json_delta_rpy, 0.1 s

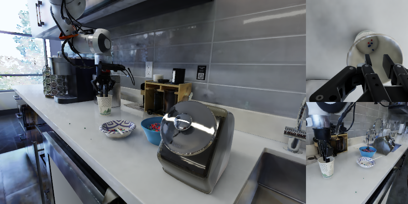R 630 211 112, -2 0 -100, -95 32 2, 26. Camera -6 -442 280, 86 46 -22, 48 -88 3

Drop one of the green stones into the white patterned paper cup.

{"arm": {"position": {"x": -8.2, "y": 0.9, "z": 7.8}, "grip": 0.30}}
